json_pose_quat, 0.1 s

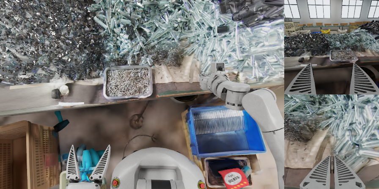R 717 -212 -1, 57 4 -82, 6 -100 0, 9. L 340 274 185, 93 4 -36, 4 -100 -1, 119. Camera 360 75 796, 30 3 -95, 3 -100 -2
{"right": {"position": [0.717, -0.212, -0.001], "rotation": [0.009, -0.954, -0.031, -0.297], "gripper": 0.009}, "left": {"position": [0.340, 0.274, 0.185], "rotation": [0.014, -0.826, -0.012, -0.563], "gripper": 0.119}}

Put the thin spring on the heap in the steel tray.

{"right": {"position": [0.716, -0.207, 0.018], "rotation": [0.011, -0.954, -0.031, -0.297], "gripper": 0.005}}
